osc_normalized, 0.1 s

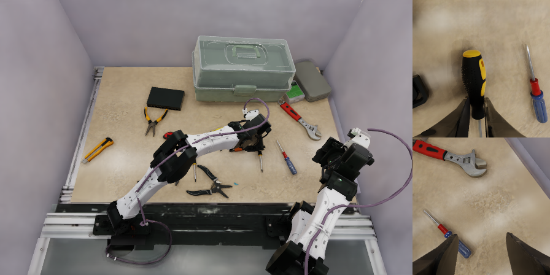R 212 -419 167, 78 -32 -54, -47 -87 -17, 55. L 306 -209 32, 39 -42 -82, -6 -90 43, 18. Camera -159 14 975, 48 -1 -88, 0 -100 1

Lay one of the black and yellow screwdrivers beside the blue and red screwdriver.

[0.000, 0.000, 0.000, 0.000, 0.000, 0.000, -0.20, 0.001, 0.001, 0.002, -0.005, -0.005, 0.002, 0.26]
